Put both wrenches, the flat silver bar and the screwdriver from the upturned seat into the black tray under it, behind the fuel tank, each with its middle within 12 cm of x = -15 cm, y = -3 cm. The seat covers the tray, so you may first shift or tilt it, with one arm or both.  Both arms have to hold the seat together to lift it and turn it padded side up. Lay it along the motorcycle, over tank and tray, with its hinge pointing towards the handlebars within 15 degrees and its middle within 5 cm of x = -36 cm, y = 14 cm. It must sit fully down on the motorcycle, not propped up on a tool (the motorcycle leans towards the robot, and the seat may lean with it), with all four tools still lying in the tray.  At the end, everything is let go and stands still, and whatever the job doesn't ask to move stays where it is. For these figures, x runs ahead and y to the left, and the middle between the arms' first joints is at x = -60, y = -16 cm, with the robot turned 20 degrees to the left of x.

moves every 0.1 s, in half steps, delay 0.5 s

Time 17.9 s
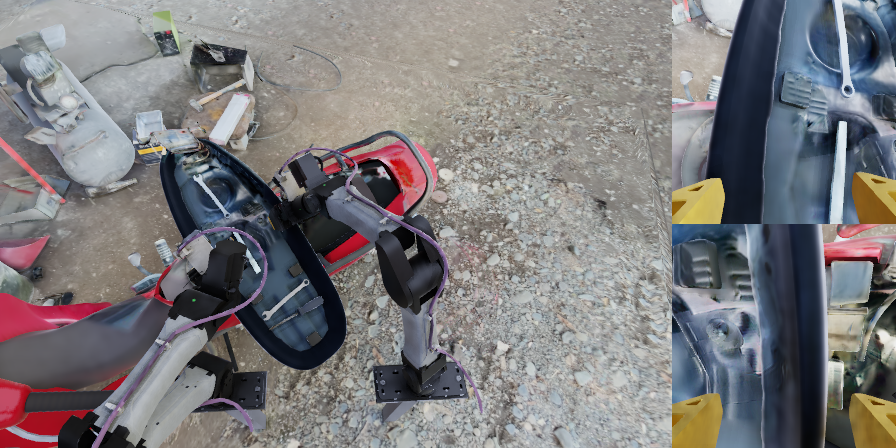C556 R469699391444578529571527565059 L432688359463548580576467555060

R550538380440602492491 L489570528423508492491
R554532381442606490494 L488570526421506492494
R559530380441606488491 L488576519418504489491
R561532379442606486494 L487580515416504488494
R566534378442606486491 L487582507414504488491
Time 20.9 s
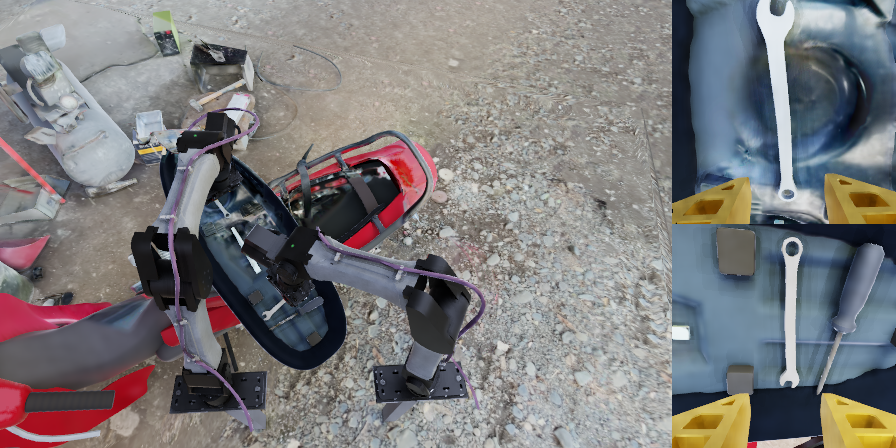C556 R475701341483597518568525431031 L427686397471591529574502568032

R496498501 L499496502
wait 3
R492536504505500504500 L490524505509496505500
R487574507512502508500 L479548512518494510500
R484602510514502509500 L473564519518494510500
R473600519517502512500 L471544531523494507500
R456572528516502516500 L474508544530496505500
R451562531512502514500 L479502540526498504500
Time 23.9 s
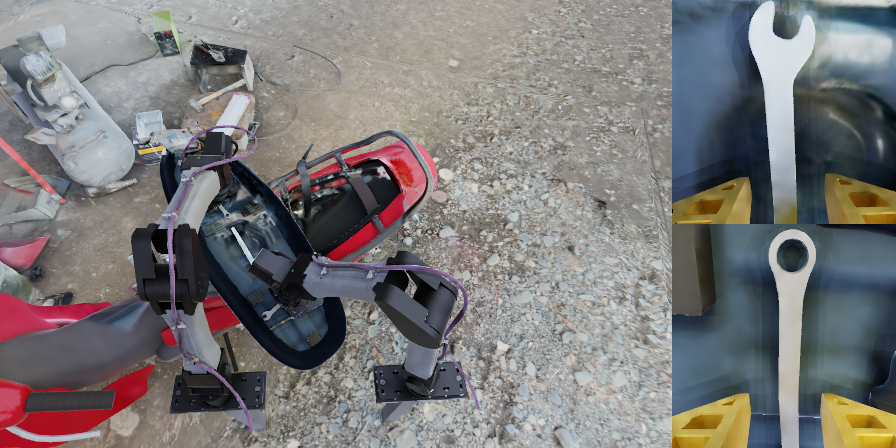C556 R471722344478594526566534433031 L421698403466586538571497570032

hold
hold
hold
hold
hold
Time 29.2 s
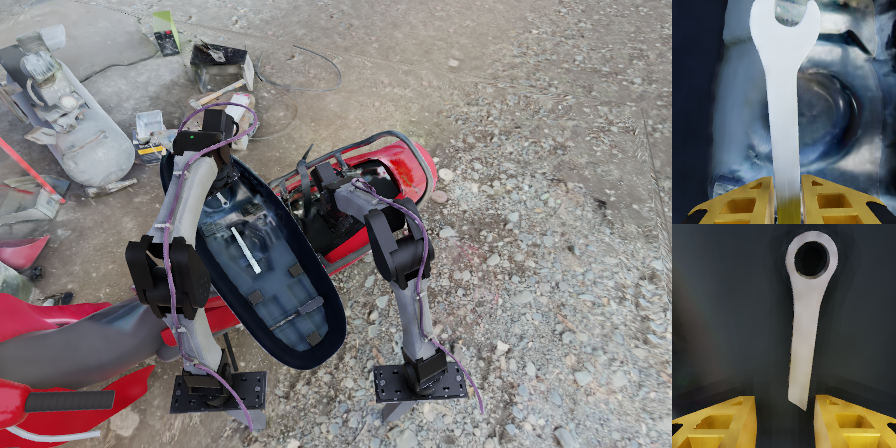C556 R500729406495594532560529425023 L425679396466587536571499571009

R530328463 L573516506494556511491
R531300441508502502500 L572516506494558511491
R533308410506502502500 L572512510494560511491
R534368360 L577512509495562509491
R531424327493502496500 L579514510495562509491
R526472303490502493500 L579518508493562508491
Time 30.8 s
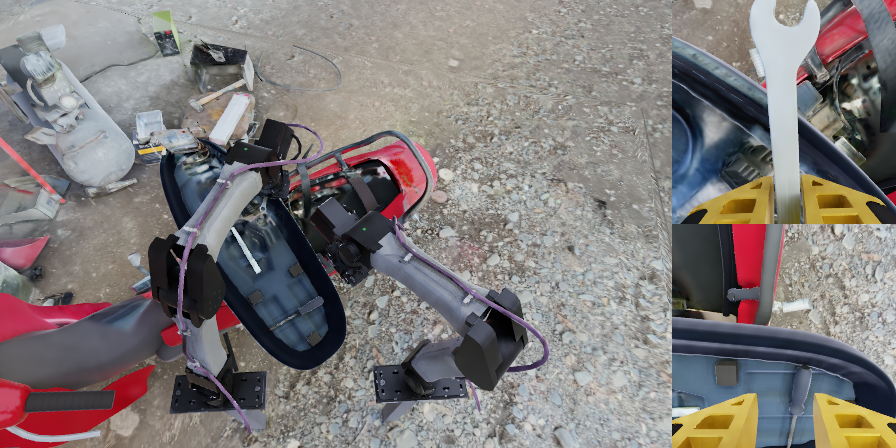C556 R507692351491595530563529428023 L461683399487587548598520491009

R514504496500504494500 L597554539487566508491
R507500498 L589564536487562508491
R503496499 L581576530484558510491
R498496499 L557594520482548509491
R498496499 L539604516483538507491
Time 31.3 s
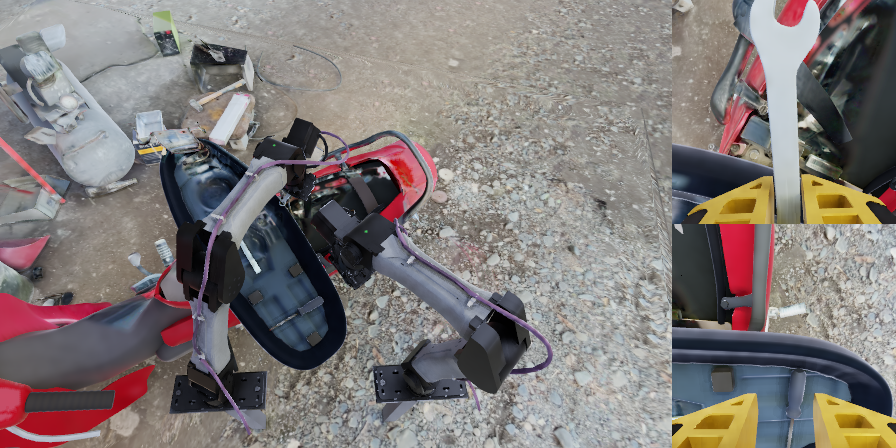C556 R509692350494595531560528425023 L477688406497588547586526456009

R498496499 L519606512484526503491
R498496499 L512604516490518499491
R498496499 L507608519493514496491
R498496499 L502614520491510495491
L497610524494508494491
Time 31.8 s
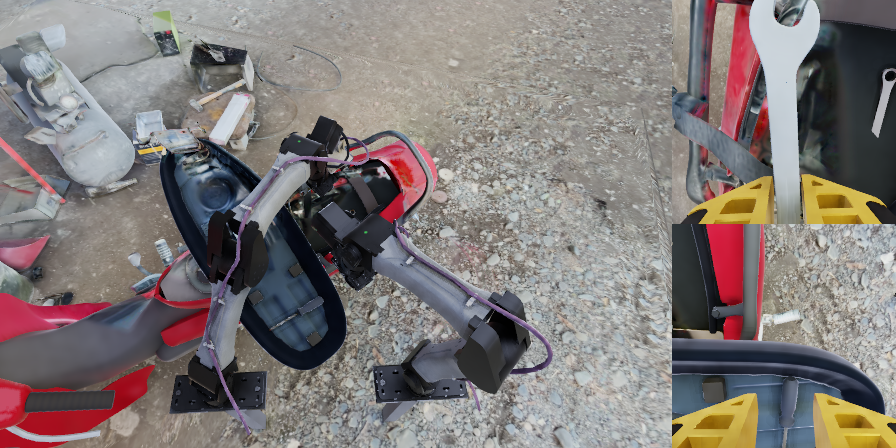C556 R511693349498595530559526424023 L491696414506589544566530432009

L494606527494506494491
L493598523494504494491
L495588517494504494491
L496580511494504494491
L498576508494506494491
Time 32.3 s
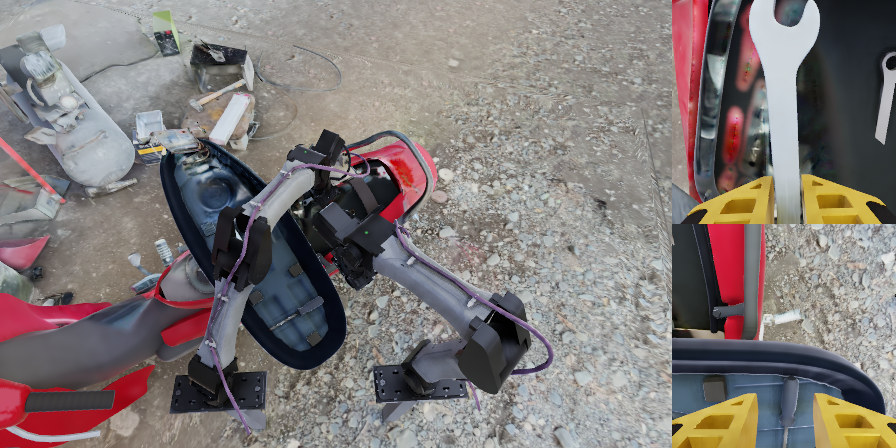C556 R511692349497595531559526424023 L493708415507591541560529425009

L498568506491506495491
L497564503491504495491
L496560501490504497491
L496554501491504495491
L496554499491504495491
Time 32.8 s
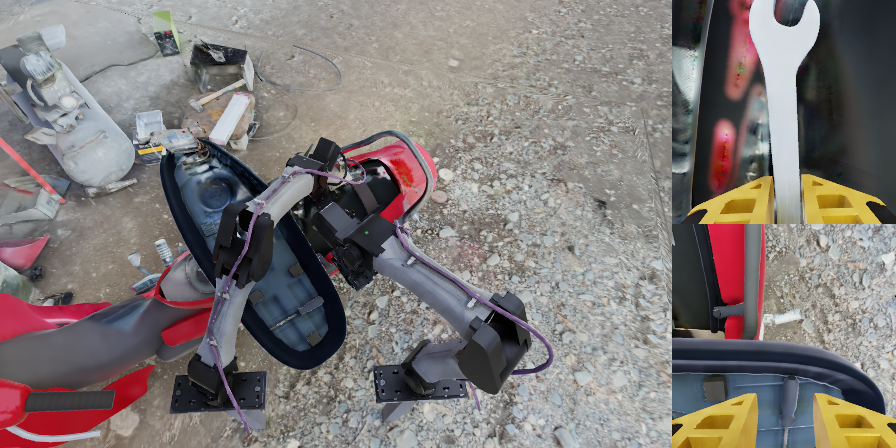C556 R511692349497595531559526424023 L491716418507590542560530426009

L495554496489504496491
L495550496490504497491
L497536495492502498491
L503514497
L504502499
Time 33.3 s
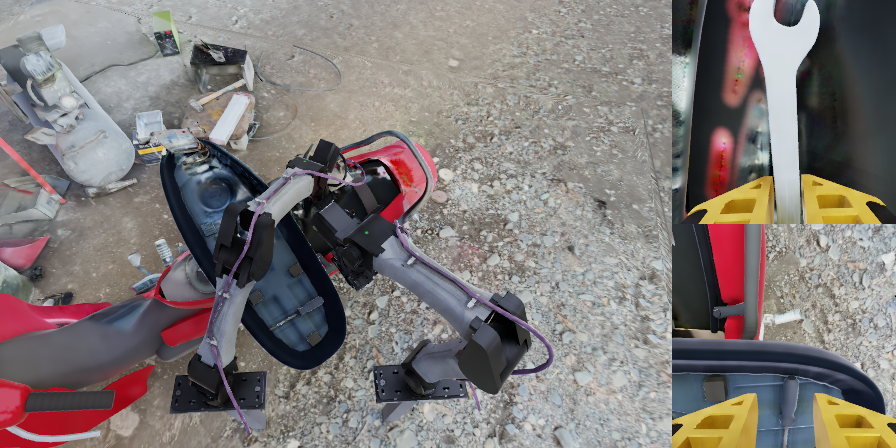C556 R511692349497595531559526424023 L492718419508590543560530426009

L504502499
R467520479497502510507 L504502499499502497515
R435542459497502518507 L504502499499502497515
R409562442492504525511 L509468492501502498512
R397572440490508531507 L512436483
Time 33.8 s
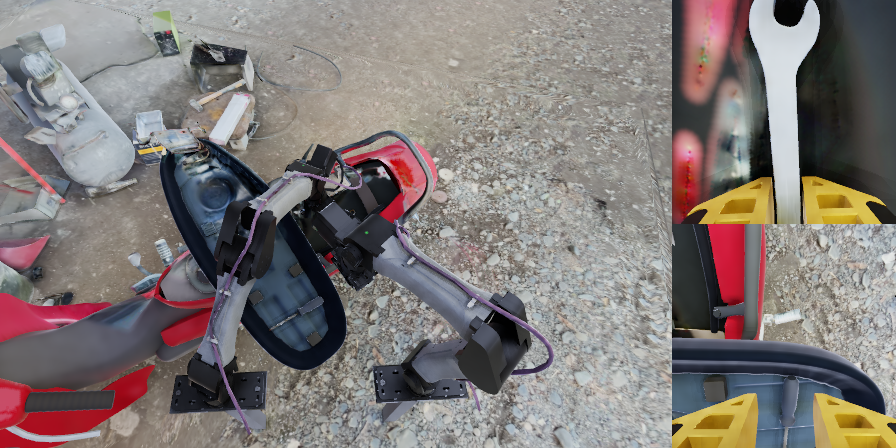C556 R511692349497595531559526424023 L490724419509592539559526424009

R389568446489502536510 L520382471
R385572447485492539507 L528326457500498500500
R414556467487492529500 L516306442503482497500
R442536484490496520500 L497316415503468497500
R463518499496500513500 L465366397497454497500
R475516499495500509500 L445398403499444496500
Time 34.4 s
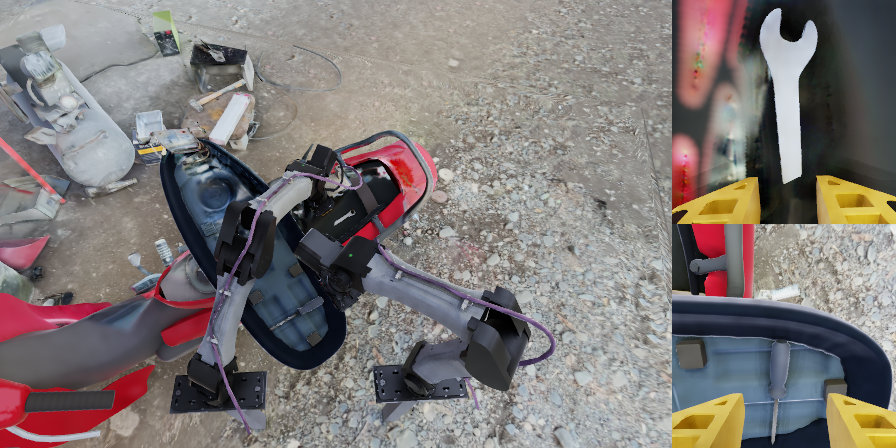C556 R501700339489596528559528424038 L491724418510592538559525423023

R482518498496500505500 L424432401502430492500
R487520496 L412452401503418490500
R490518497 L403452400511404487500
R493514496 L402442406520394483500
R494504498 L397438407524388483500
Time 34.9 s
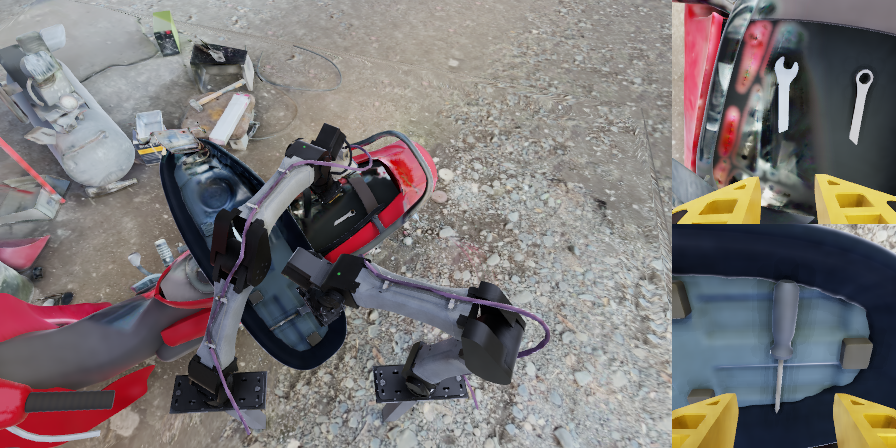C556 R490706334476594523557533425043 L494700411511591540568523430023

L395440408524384483500
L392452411524384483506
L383466405519384485506
L372480401515384486510
L367486397512384487507
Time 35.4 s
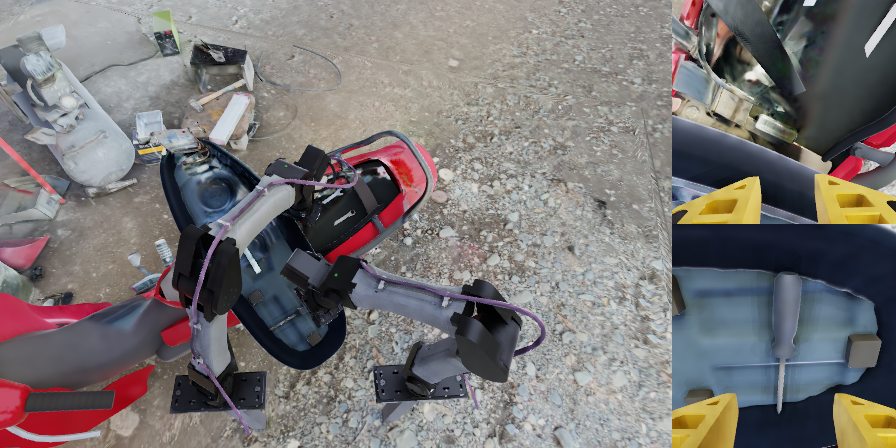C556 R488708334475594522557533424043 L478699389495593535594517469023

L401482423510414495500
L437476449508446500500
L468472469506472506500
L472474475506484508500
L474474477505488510500
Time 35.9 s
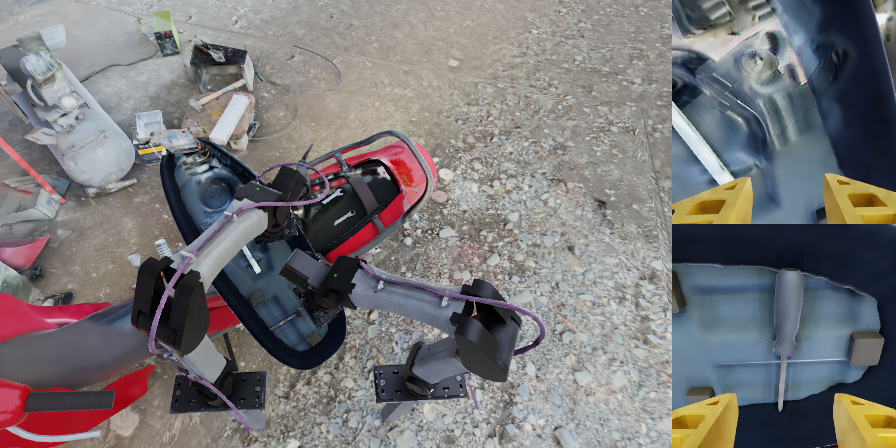C556 R488708334474594522557533424043 L460697374482592535594505535033

L474474475503492509500
L477476478501494509500
L485484483500498506500
L491494489498500506500
L497500495
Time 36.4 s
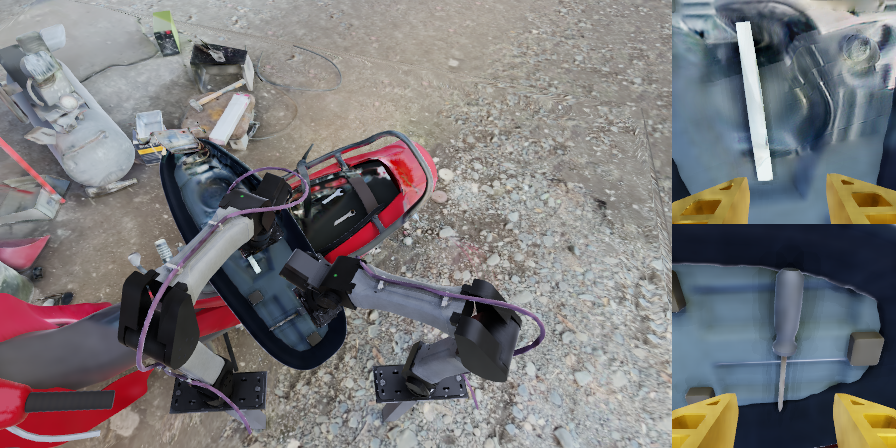C556 R488708334474594521557533424043 L453698368477592532581500559034

hold
hold
hold
hold
R494532506501500498500 L489530513
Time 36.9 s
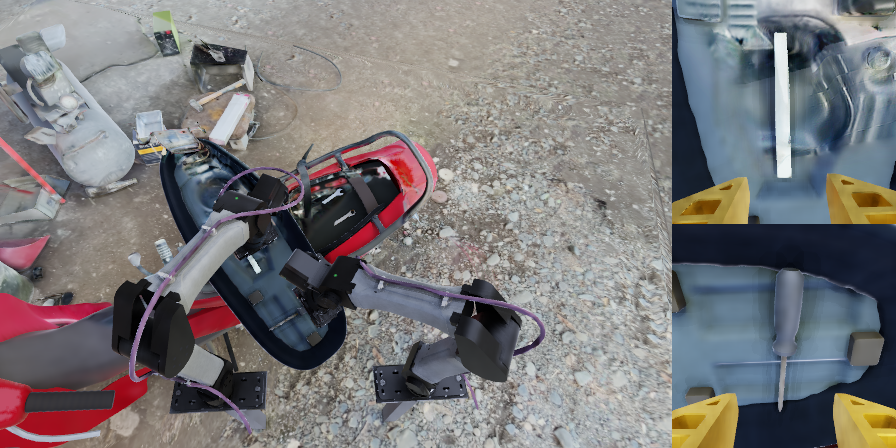C556 R488708334474594521557533424043 L449694366473591532578502562034

R485564514501500496500 L478558524501504496500
R481584521 L472576535501506496500
R473580527506502500500 L477574552509506492500
R467554532510502507500 L494558559511508491500
R466538533512502510500 L503554556509508490500
R473516531512502510500 L508538547507508492500
R484510524510502507500 L509526537506506494500
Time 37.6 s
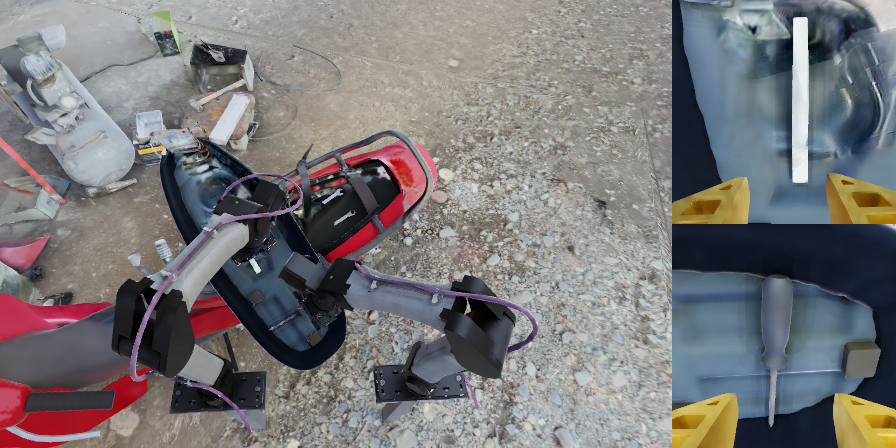C556 R488715334478596519558528424043 L446700364470591528578506562034

R492502518509502505500 L510516528506504494500
R495498515507502504500 L509514524504504495500
R495496515508502502500 L509516519502504494500
R498498514508502502500 L509516519502504494500
R500498513506502502500 L505514516
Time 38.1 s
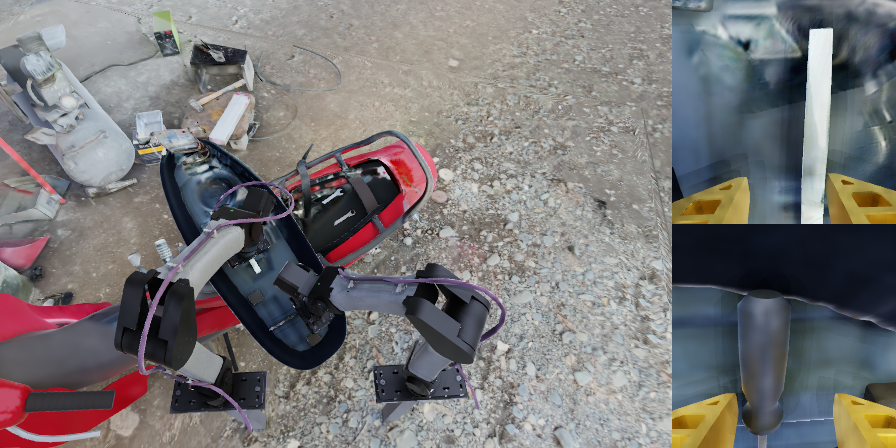C556 R485726336479596519558528424043 L442709368471591530579504562034

R501498511 L503510509
R500498506 L503504505
R500498506
hold
hold
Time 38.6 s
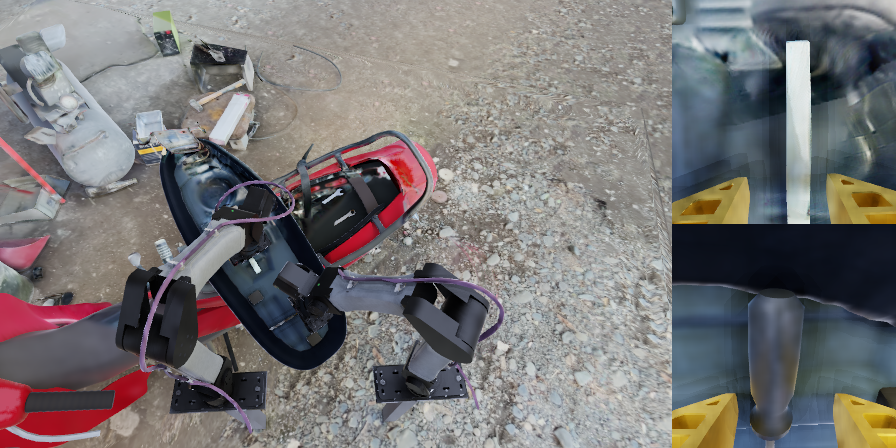C556 R484726337477595521557531424043 L443710371473591533580502560034

hold
hold
hold
R497508501 L497510503
R494518505 L494518506
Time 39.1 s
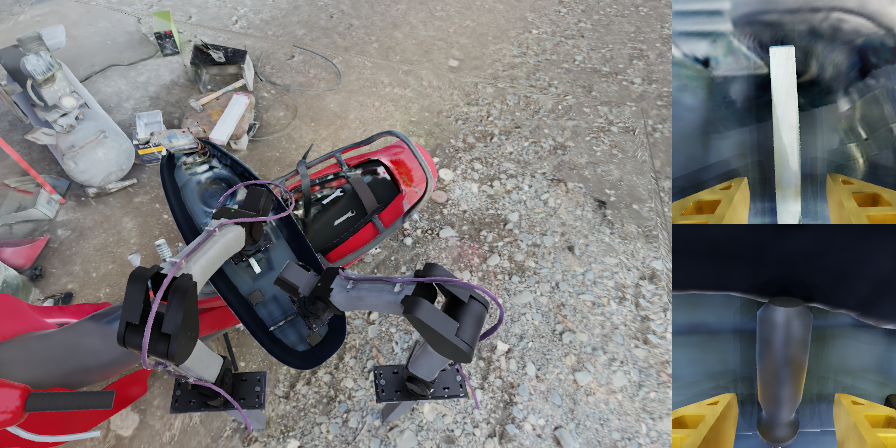C556 R484726338477595523556532424043 L444711372475591533580500560034

R495518503500500500460 L494518506500500500465
R497516501501500498460 L496508505500500500465
R500508500501500498479 L500508506500500500485
R501508498501500498480 L499508504500500500490
R503508499499500497480 L499506504500500500490
R503508499 L499508504500500500490
R507488492499498497490 L501494498
R511468487 L504480495
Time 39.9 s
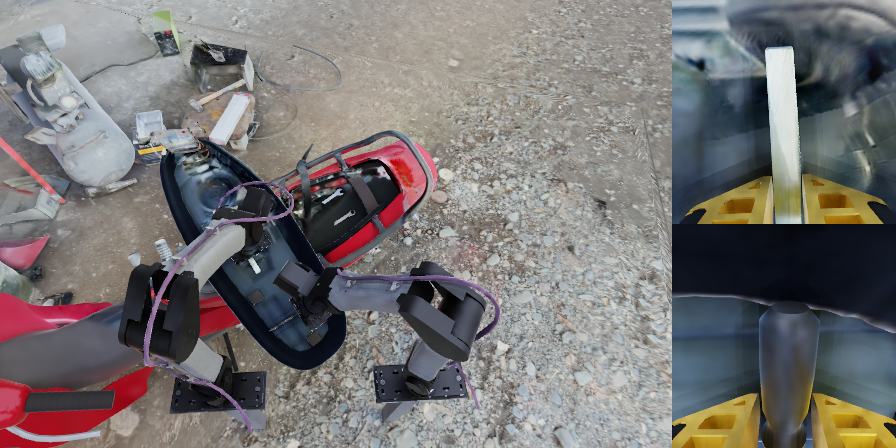C556 R483727338476594523556533424021 L443712372475591533580501560010

R520434477498496499490 L507464490
R527398469498494499490 L513446485
R531366489501498498490 L519420481
R528348511503502499490 L522396477
R538370560502504492490 L525382472
R553394598503504484490 L522376465506496500490
R560416624500500479490 L511404466504496501490
R551430623499494477490 L501434469501494503490
R550446623496490478490 L494458473501494503490
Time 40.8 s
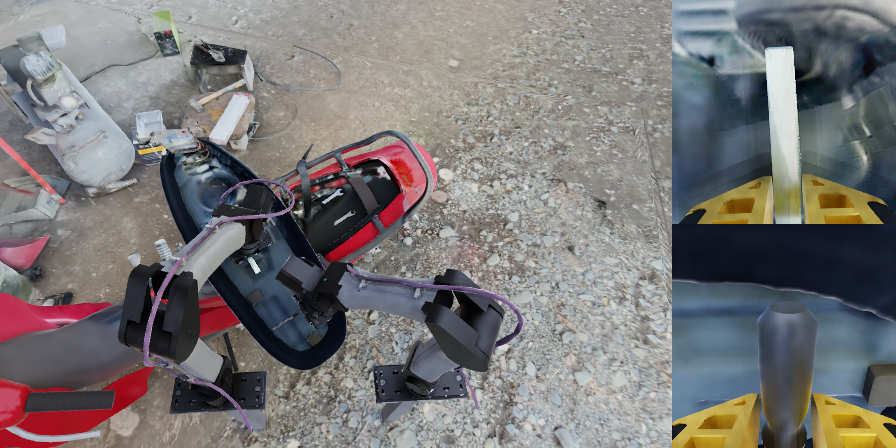C556 R485715337476594524557533425021 L444709371475592531580502559010

R550454623498490480490 L494462479503496503490
R553474626499490483490 L496460486508496502490
R555492626498490485490 L497458489508498502490
R557512625498490485490 L498462493508498502490
R554522628500490487490 L497472497508498502490
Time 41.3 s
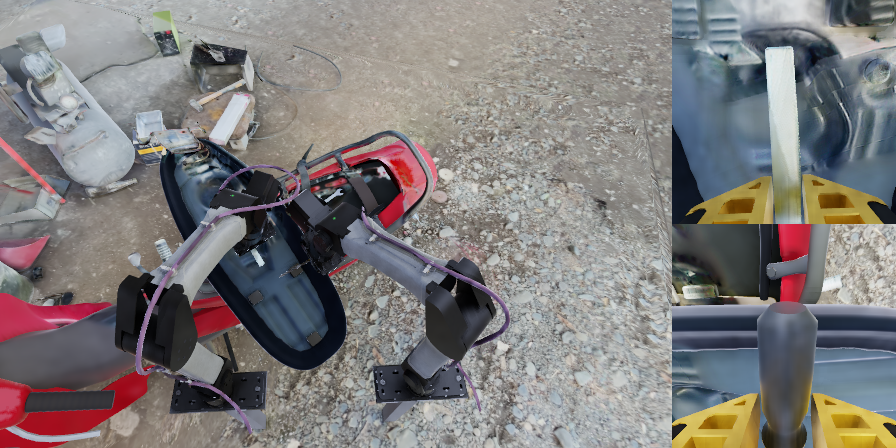C556 R492696363484594530553534422021 L448697369476592531581501559010

R539542611501490490490 L497488497
R524560598502492492490
R499578569503492497490
R479584560506494500490
R469578551510496503490
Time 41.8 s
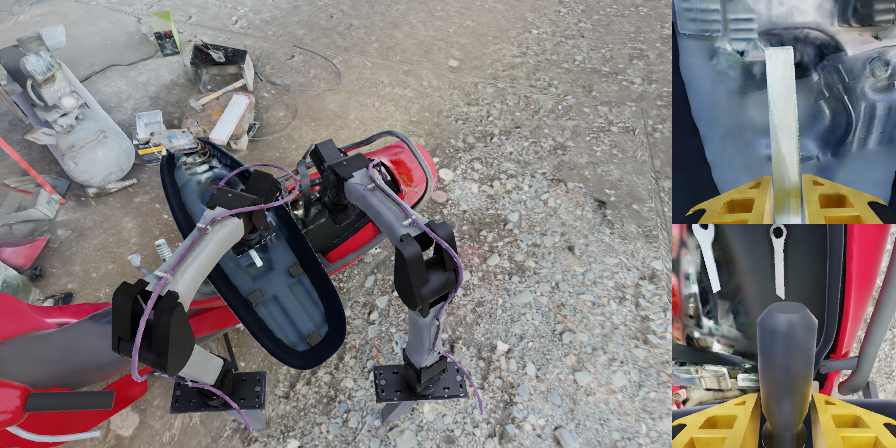C556 R503697393494595530556529422021 L448693367475591533580501560010

R472582542510496503490
R478568531507498504490
R481550526507498504490
R483522522507498504490
R486504517507498504490
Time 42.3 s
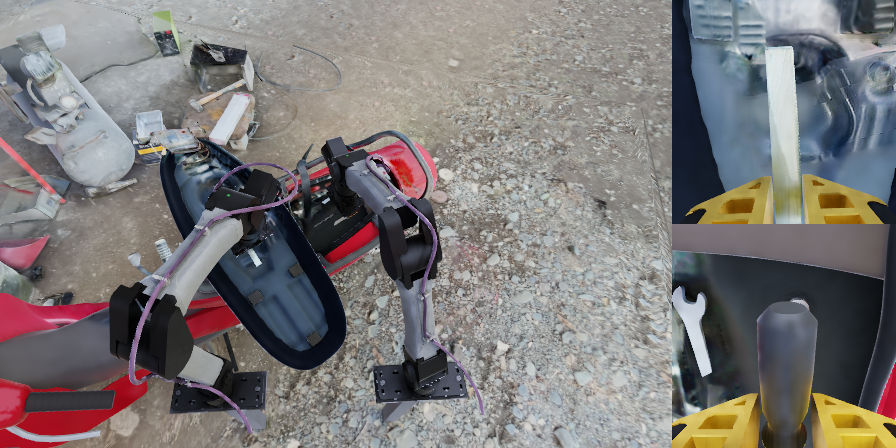C556 R508714408499596527559522422021 L447692367474591533579501561010

R488502513505498504490
R488502513505498504490
R488502513505498504490
R488502513505498504490
R488502513505498504490
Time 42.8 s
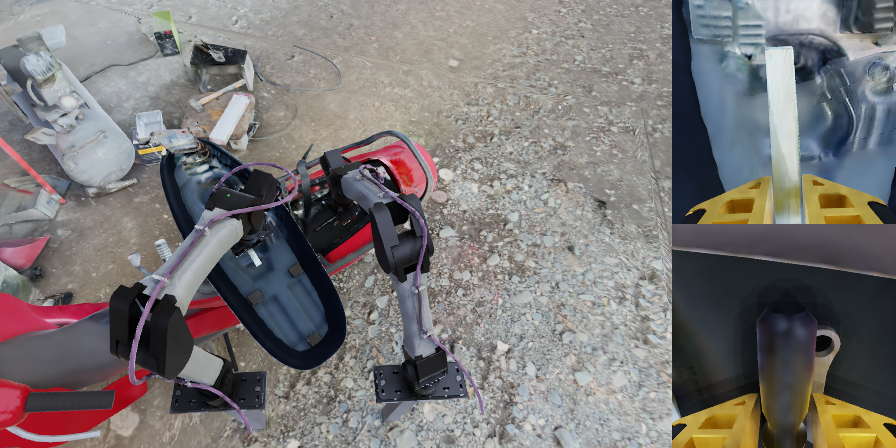C556 R506726411498596528559523423021 L447692367474591533579501561010

R488502513505500504490
R488502513505500504490
R488502513505500504516
R488502513505500504516
R488502513505500504514
R497506503
R497506501
R497506501
R502478494
R506452487
R516402476
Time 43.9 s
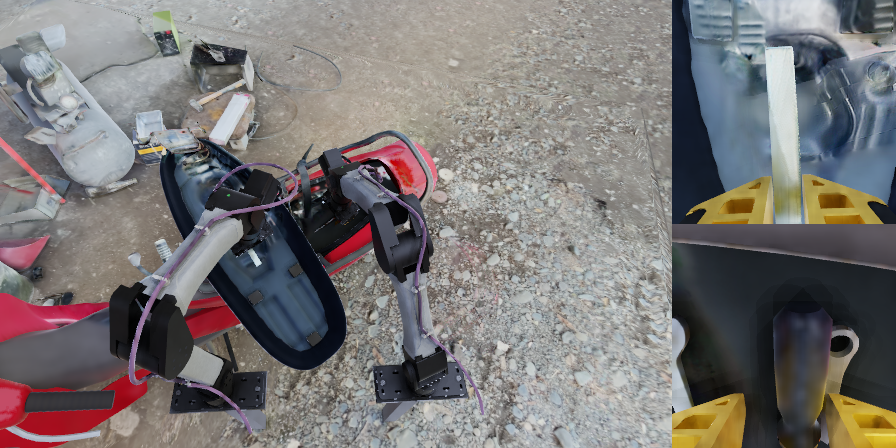C556 R505726413497595530559526424036 L447692367474591533579501561010

R524354464
R528314438
R532288412
R534322364
R533372330494500498500
R529432300489502496500 L517498518497518503490
R524470291485504495500 L535492536494538506490
R525482300487506496500 L548488553493554510490
R528478310491510495500 L557478566494560511490
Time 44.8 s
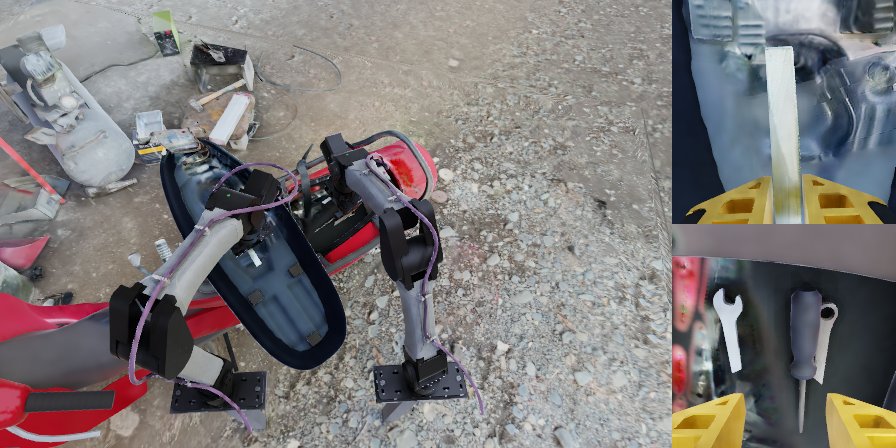C556 R507706409496594534559530425036 L447692367474591533579501561010

R532472313495512496500 L560474569495564509490
R535474314495514496500 L563474572495566509490
R540480366493514496500 L564478570495568509490
R546488420492516493500 L567482567495568509490
R548496461490518491500 L570486564495568509490
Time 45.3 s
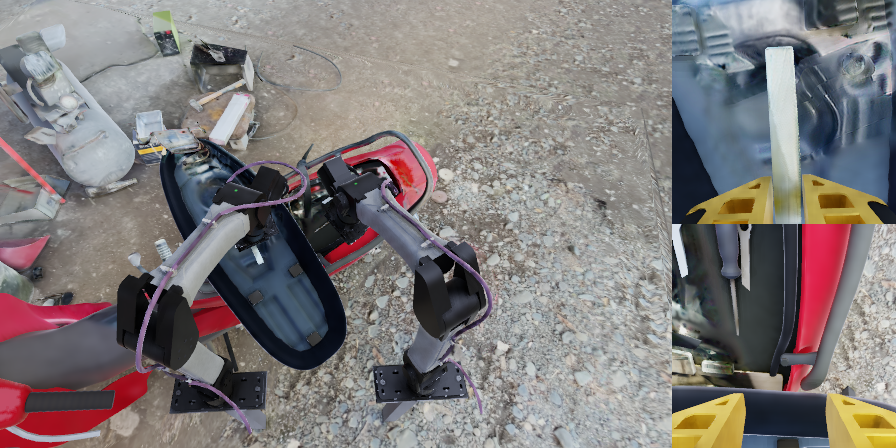C556 R507696376494594533563529428036 L451692370475591533588507547010

R543500470491514489500 L574488565493570508490
R541500469491512489500 L578494564493570508490
R541500469491510489500 L579498563493570510490
R537498470492506491500 L583508557491570510490
R531496474494504494500 L588514555491570510490
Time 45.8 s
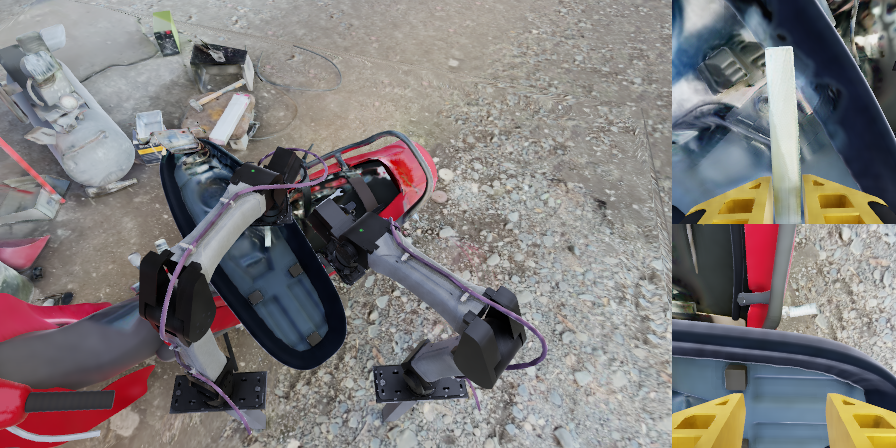C556 R506692353491594534563532429036 L461689382481591537598516510010

R523496480495502494500 L593524550491568510490
R514500488495500494500 L596530547490568512490
R508504494 L594538546491566510490
R503502499 L592542546489564509490
L573556540489554507490
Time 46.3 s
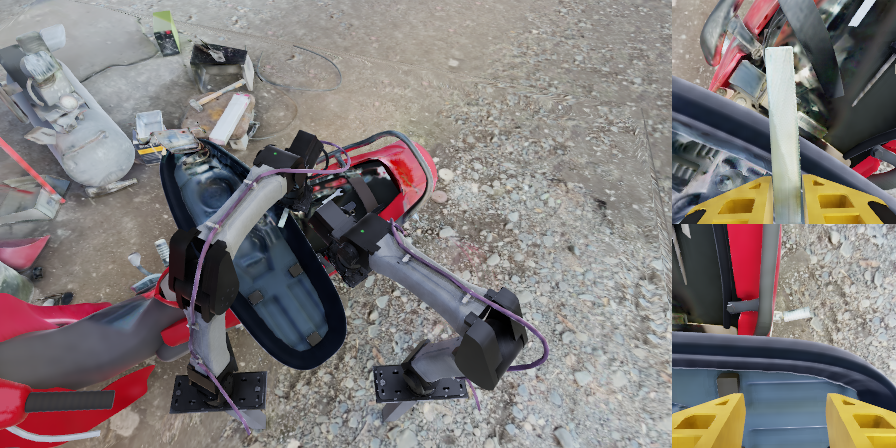C556 R508692351494594533560530425036 L475689395490591539593523470010

L559566538492546506490
L534576525492532504490
R497500503 L520576529496522499490
L514574534500514492490
L510584535502510492490
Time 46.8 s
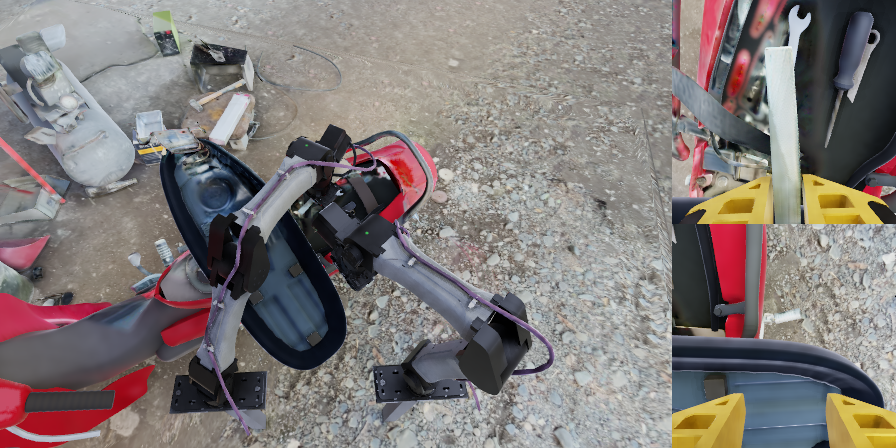C556 R511692349497595531560527424036 L492696405497593538572528437010

L507584538503506490490
L501582542506504489490
L501570544506502489490
L500562540504502489490
L503550537503502490490
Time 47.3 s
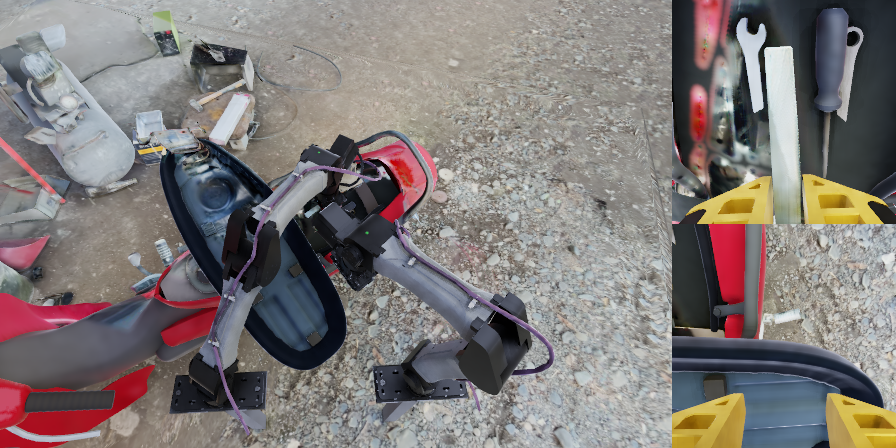C556 R511692349497595531560526424036 L495709407497595532559528424010

L503546530503502490490
L503538524502502492490
L502534520500500492490
L503528518500500492490
L503526518500500492490
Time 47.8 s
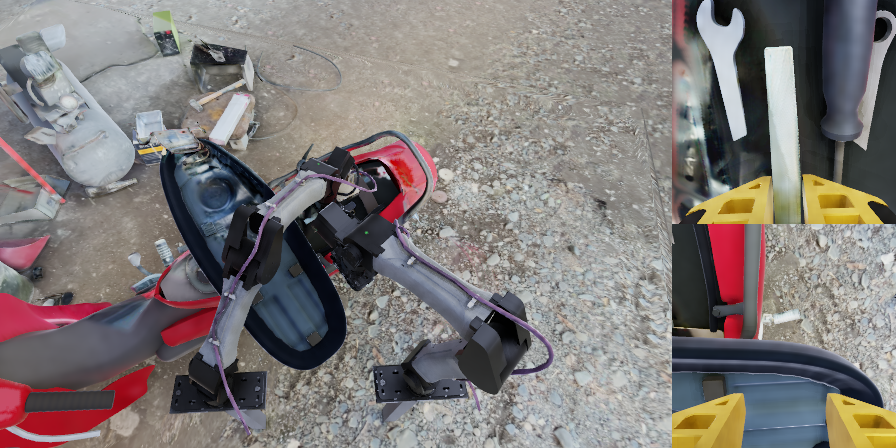C556 R511692349497595531560526424036 L494720410498594533558528424010

L502526515499500491490
L502524515498500493490
L500522513
L502514507
L506500506
